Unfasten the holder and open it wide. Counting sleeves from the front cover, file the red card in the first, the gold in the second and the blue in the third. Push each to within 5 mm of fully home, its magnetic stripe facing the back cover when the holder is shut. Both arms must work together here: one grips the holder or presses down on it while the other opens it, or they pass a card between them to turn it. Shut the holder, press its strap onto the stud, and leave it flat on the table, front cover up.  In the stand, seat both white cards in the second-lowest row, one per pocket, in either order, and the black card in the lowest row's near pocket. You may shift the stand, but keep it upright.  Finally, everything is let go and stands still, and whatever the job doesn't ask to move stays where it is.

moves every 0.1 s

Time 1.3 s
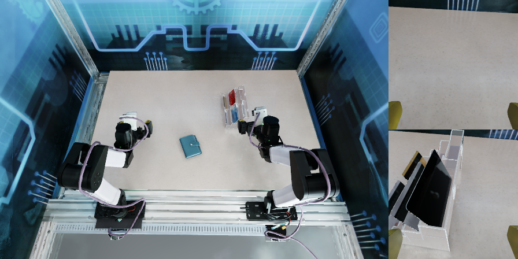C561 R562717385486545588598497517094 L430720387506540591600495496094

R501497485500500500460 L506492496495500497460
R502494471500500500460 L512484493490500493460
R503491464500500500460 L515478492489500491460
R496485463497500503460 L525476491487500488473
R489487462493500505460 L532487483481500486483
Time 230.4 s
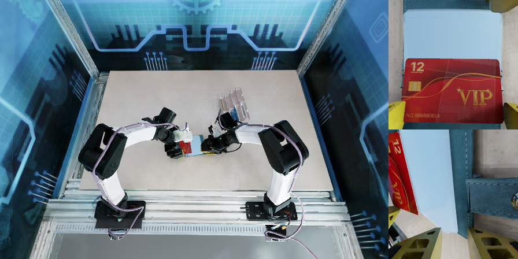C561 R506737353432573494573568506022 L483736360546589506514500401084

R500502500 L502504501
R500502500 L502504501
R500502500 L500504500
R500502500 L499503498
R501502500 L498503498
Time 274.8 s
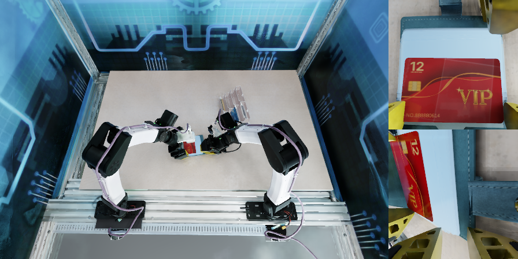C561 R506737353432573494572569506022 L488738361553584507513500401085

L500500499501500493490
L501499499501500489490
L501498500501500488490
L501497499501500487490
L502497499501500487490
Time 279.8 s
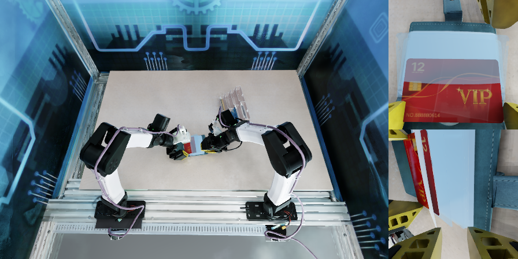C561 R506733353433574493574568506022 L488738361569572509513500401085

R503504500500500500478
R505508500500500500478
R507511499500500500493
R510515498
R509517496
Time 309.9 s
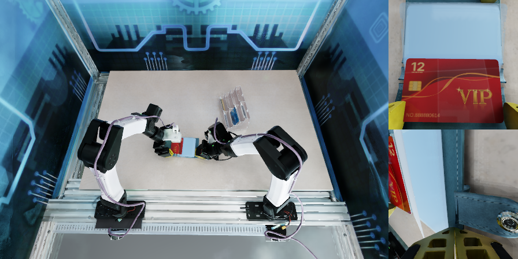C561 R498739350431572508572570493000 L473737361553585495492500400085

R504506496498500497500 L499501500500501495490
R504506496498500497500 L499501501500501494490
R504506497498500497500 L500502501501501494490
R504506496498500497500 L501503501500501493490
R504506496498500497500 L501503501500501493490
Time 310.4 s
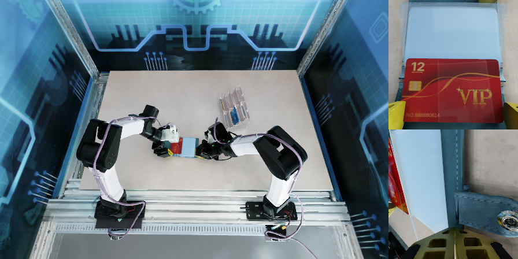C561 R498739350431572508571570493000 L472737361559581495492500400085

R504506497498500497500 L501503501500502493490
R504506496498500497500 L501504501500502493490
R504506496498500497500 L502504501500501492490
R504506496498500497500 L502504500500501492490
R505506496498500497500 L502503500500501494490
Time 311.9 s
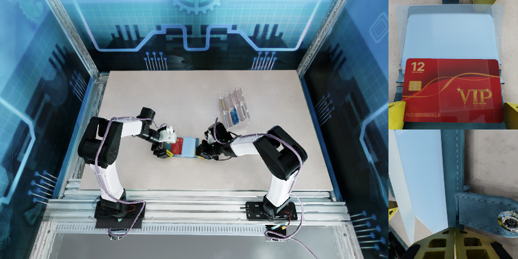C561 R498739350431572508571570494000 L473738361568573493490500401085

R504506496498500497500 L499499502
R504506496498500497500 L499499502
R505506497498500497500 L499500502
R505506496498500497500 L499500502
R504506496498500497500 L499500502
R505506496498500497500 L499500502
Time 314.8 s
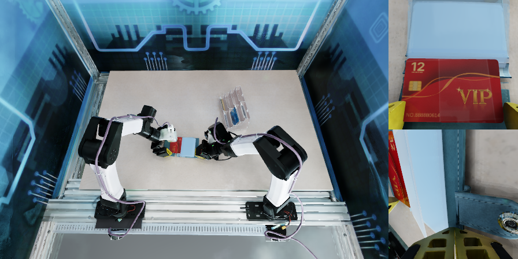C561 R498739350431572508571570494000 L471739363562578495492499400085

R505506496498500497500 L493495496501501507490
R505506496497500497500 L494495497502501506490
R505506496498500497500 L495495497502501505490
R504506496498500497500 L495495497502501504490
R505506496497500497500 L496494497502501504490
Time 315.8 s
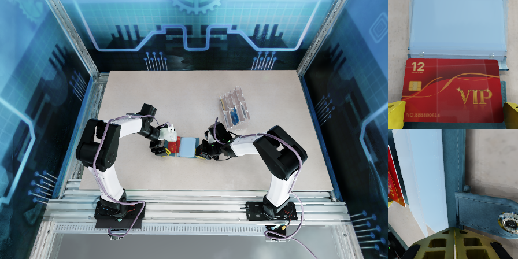C561 R498739350431572508571570494000 L469737363557582497492501400085

R505506496497500497500 L500502497
R505506496498500497500 L500502497
R505506496498500497500 L500502497
R505506496498500497500 L500502497
R505506496498500497500 L500501498
R504506496498500497500
R504506496498500497500
R505506496498500497500
R503496498498500497500
R501487500498500497500
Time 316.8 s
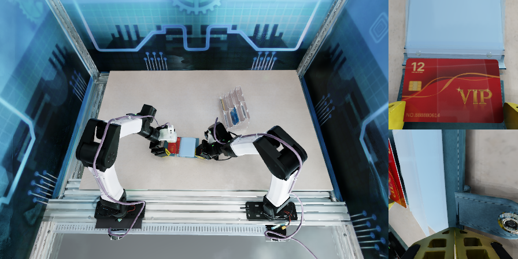C561 R498739350431572508572570493000 L469738362556582496492501400085

R501487501498500498500
R501488501
R501481500
R502473499500502499500
R503466498500503500500
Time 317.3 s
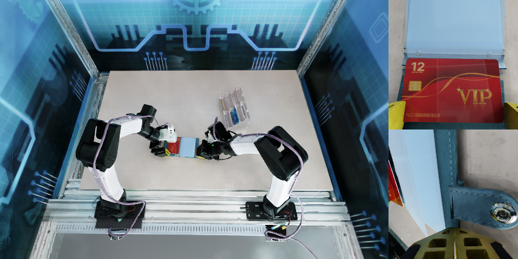C561 R499738348434575506575566490000 L469738362556582496492501400085

R501460499501504501500
R489463504503502504500
R478468507504501505500
R470473510504501505500
R466474514505501506500
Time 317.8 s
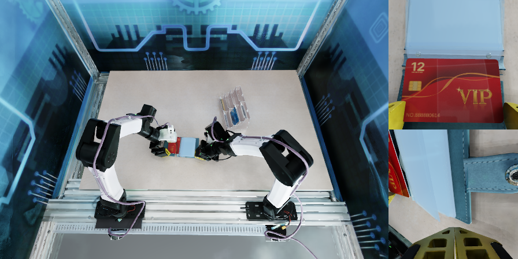C561 R497734346437577505576563488000 L469737362557582496492501400085

R472477514504501506500
R481483513504501505500
R486485513505501506500
R486486514505501506500
R485487513506500507500
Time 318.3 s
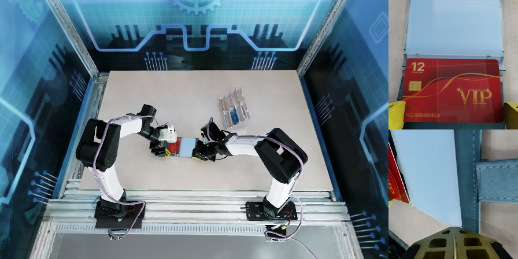C561 R495737346438579505577562486000 L469737362557582496491501400085

R484485513506500508500
R484482513506500508500
R486482511505500507500
R487485510505500507500
R488487510505500507500
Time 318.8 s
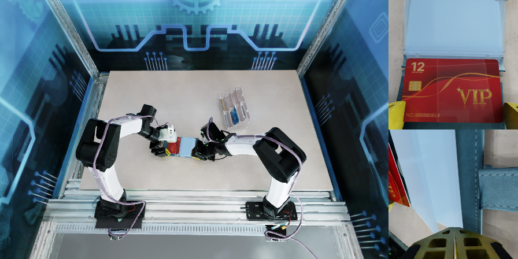C561 R494737347438578506577563486000 L469737362557582496491501400085

R488488510505499507500
R489491509505499506500
R490493508504499506500
R491495507504499505500
R492494506504499505500
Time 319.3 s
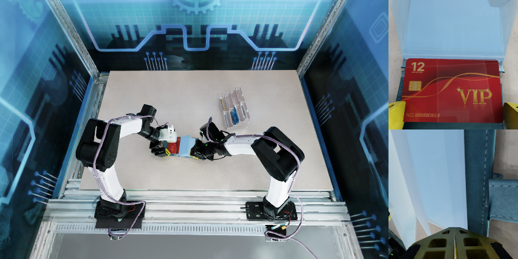C561 R492737348436576507575565487000 L469737362557582496491501400085

R493494505503500504500
R494493505503500504500
R495493504503500503500
R495493504503500503500
R495494504502500503500
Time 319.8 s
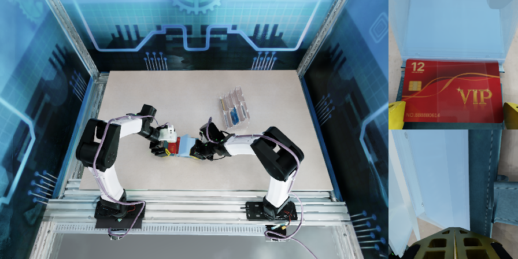C561 R492737349435575507575566488000 L469737362557582496491501400085

R496494504502500503500
R496494504502500503500
R496494504502500502500
R497494504
R497494503
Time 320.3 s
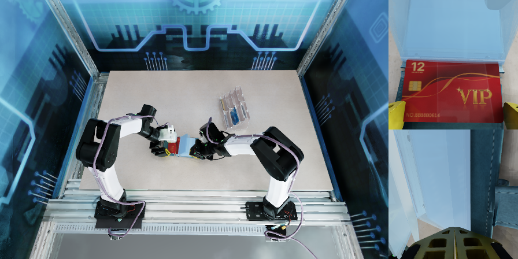C561 R492737349435575509574566488000 L469737362557582496491501400085

R497495502
R497495502
R497495502
R498495502
R498496502
R498496502
R498496502
R498496501
R498496501
R498496501
R498496501
R499497501
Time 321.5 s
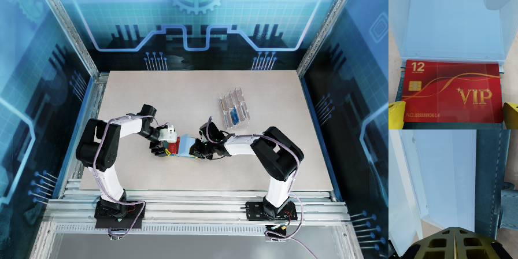C561 R491736350434575509574567489000 L469737362557582496491501400085

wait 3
R503498499 L498500500
R506498499 L495500500
R510498498 L493501500
R514498498 L492500500
R517500495 L492500499
R521504494 L494500498
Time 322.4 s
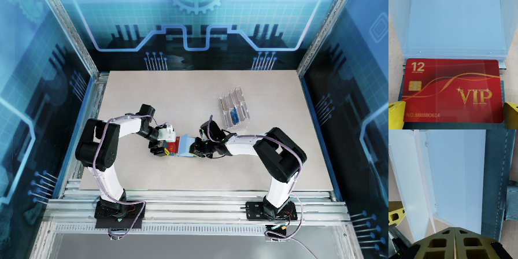C561 R492734351432573511572568491000 L468737363557582497491502400085

R523508492497499498500 L497500497
R522509490497499498500 L497500497
R520509490497498498500 L497500497
R520509489497498498500 L497500497
R520508490497498498500 L498500497
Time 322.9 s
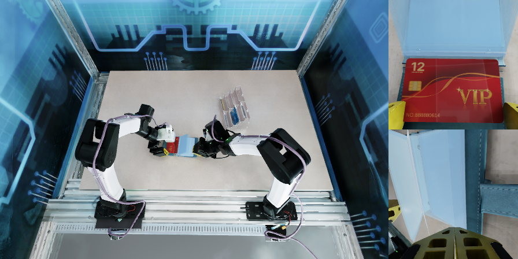C561 R496734351432573511572569491000 L468737363557582496491502400085

R520508490497499498500 L499500497
R517508490497499498500
R514508490497499498500
R512509490497499498500
R512509490496499498500
R512509490497499498500
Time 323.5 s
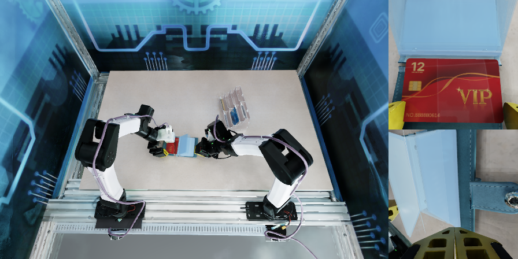C561 R497734350432573511572569491000 L467738362557582495491501400085

R512509490497499498500
R510507492497499498500
R506504495
R502501498
hold
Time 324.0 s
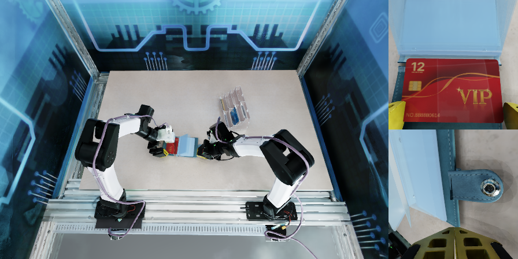C561 R500736348433574509573567490000 L467738362557582495491501400085

hold
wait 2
R501493501
R501485503
R500477505
R498473507
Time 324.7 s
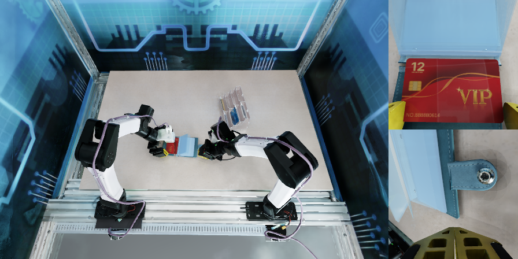C561 R502733347434575508574566489000 L467738362557582495491501400085

R491466510
R485461510
R479469509
R476480506
R473490503
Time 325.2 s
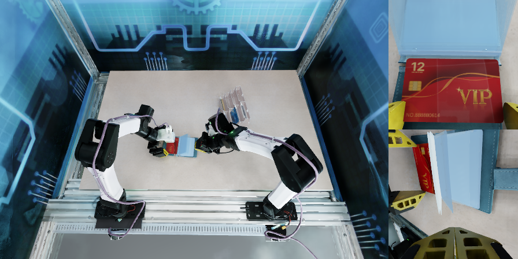C561 R497722350432573508573568491000 L467738362557582495491501400085

R472495503
R473500507
R474505508499503498500
R476508508499503498500
R474507508500503498500
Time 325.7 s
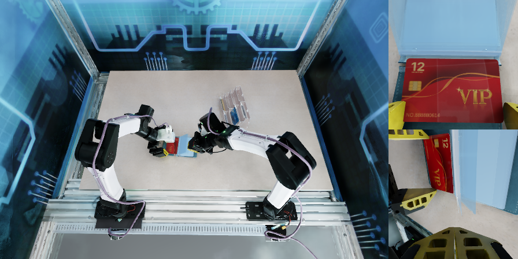C561 R490721349433574506573568491000 L467738362557582495491501400085

R479504510501503499500
R483502510502503500500
R489508510502503500500
R491514510502503500500
R493520509502503500500
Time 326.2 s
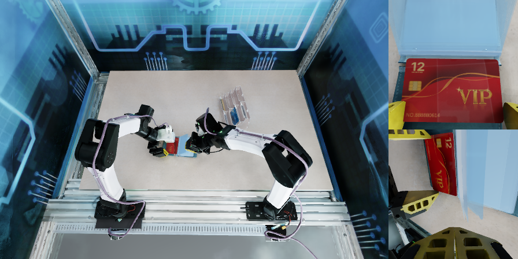C561 R487722350433574507573568490000 L467738362557582495491501400085

R495524508502503500500
R498527506
R499526507
R499524507
R498522507
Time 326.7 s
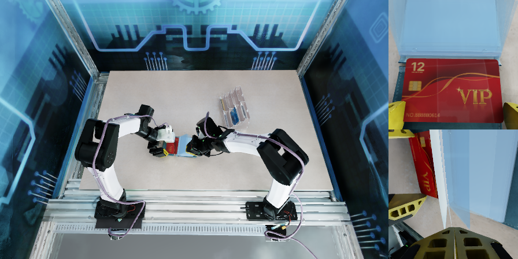C561 R488728349433574507573568490000 L467738362557582495491501400085

R498519508
R498517508
R498515508
R498515508
R499516508
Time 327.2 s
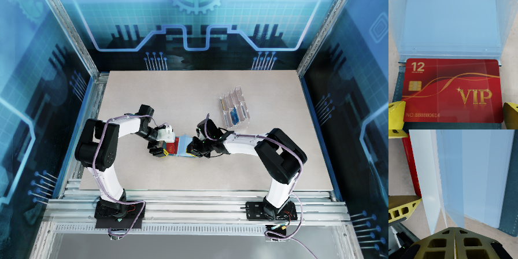C561 R488730349432573507573568490000 L467738362557582495491501400085

R500517508
R500517507
R500517507
R500517506
R500515506
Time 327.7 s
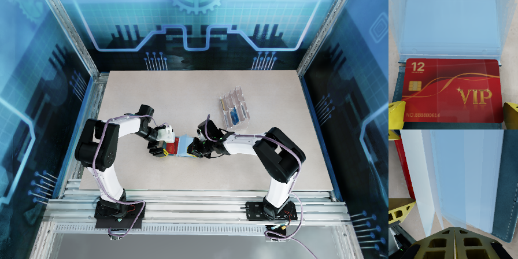C561 R489733349432573507573568490000 L467738362557582495491501400085

R499513506
R498512507
R498511507
R498511506
R498511506
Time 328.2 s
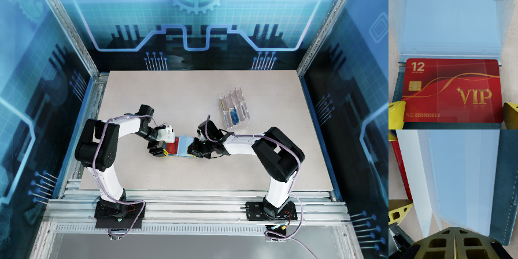C561 R489734349433573508573568490000 L467738362557582495491501400085

R499509506
R499505505
R499501504
R499500503
hold
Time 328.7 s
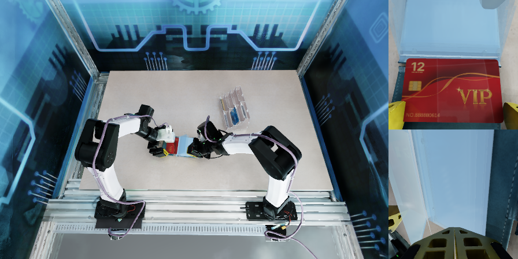C561 R489736351433574509573568490000 L467738362557582495491501400085

hold
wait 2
R506499499 L499499501
R512499498 L497497501
R516498497 L497495501500500502490
R518498495 L497493500500501504490
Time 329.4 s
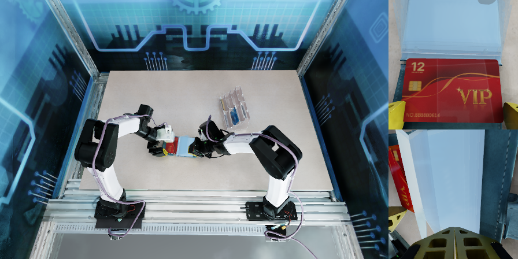C561 R491736352432573510572569490000 L467737362557582496492501400085

R518497492 L498492500500501505490
R514497492 L499492501500501505490
R513496492 L500492502501501506490
R511492492 L500492503501501507490
R513492492 L500491503501501507490
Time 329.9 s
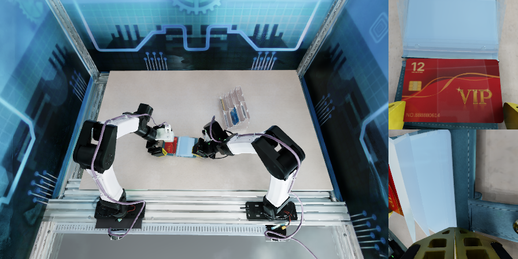C561 R495738351433574510573567489000 L466736362554584496492501400085

R513490492 L501492502501501508490
R510490492 L501494502500501507490
R506490492 L501496501500500506490
R504491491498498501500 L501497502500500505490
R503491491498498501500 L501497501500500504490
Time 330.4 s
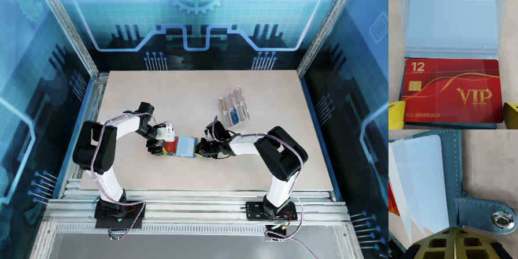C561 R497737352434574511574567490000 L466735362551586496491501400085

R503491491498498501500 L501497501500500504490
R502491491498498501500 L501497502
R502492493 L500498502
R501495495
R501499496
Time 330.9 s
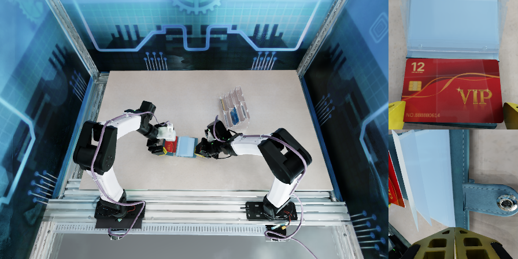C561 R498735350433574509573568490000 L466734362548588497491501400085

R501501497
hold
hold
R499499501
hold
R499499502
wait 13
R497501501
R496503500
R494505500
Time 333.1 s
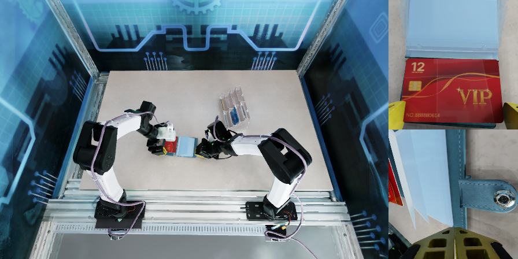C561 R498735350433574509573568490000 L466734362548588496491501400085

R493508499
R495511499
R497514498
R498518496497501498500
R499520495497501497500
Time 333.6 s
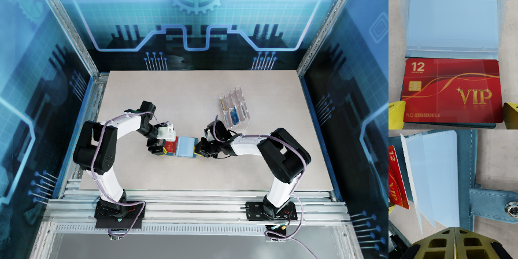C561 R496735351431572511571569492000 L466734362548588496491501400085

R500521494496501497500
R501521493496501497500
R501520493496501497500
R502518493496501497500
R501517493496501497500
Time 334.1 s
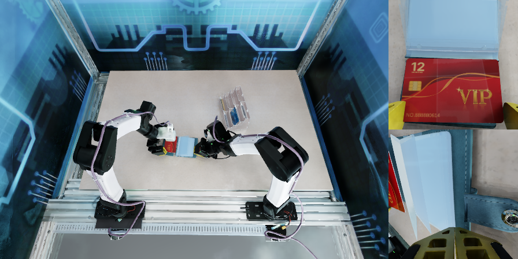C561 R496736351431572511571570492000 L466734362548588496491501400085

R501516493496501497500
R502516492496501497500
R502516492496501497500
R502514493497501497500
R501509496498501498500
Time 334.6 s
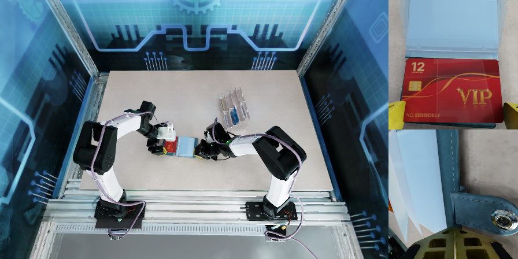C561 R496739350432573510572569490000 L466734362548588496491501400085

R500506497
R502506497
R502505497
R503505496
R503505496
R503505496 L504500500
R503505496 L508500500
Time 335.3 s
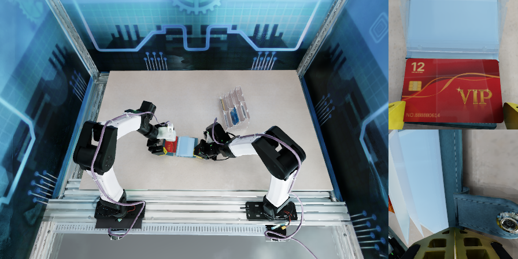C561 R496739350432572510571569490000 L466734362548588496491501400085

R503505496 L511500500
R503505496 L512500501499500500490
R503505496 L510501501
R503505496 L509503501
R503505496 L508507499498498501490
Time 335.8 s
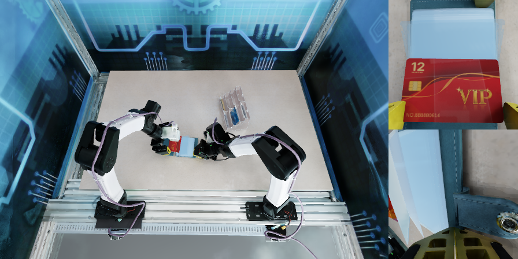C561 R496739350432572510571569490000 L471732362549587496488503401085

R503505496 L508508498497498501490
R503505496 L507510499497498501490
R503505496 L506511499497497501490
R503505496 L505513499497497502490
R503505496 L506514499497498502490
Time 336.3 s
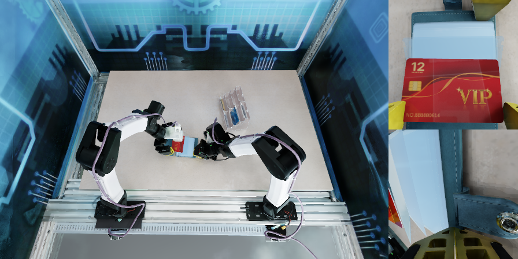C561 R496739350432572510571569490000 L475732362550587497488504401085

R503505496 L504515498497498502490
R503505496 L501516498496498502490
R503505496 L500517498496497503490
R503505496 L499518497495497503490
R503505496 L499518497495498503490
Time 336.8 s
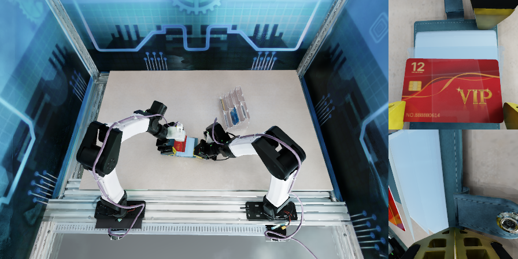C561 R496739350431572510571569490000 L477732362551586498488505401085

R503505496 L497518497495498503490
R503505497 L496518497495498503490
R503505496 L496516497496498503490
R503505496 L496516497496498503490
R503505496 L496514497496498503490
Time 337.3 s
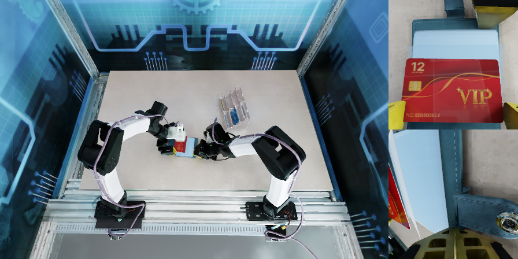C561 R496739350431572510571569490000 L477733362551586497489503401085

R503505496 L496513497497499503490
R503505496 L496513497497499503490
R503505496 L495512497497499503490
R503505496 L495511497498499503490
R503505496 L495511497498499504490
R503505496 L495511497498499504490
